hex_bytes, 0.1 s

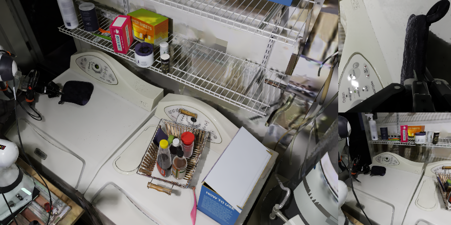R -610 1158 1105, 93 38 0, -38 93 1, 3. Camera 1210, 0 77 64, 100 0 0

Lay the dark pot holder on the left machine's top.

800800800800800800FFF
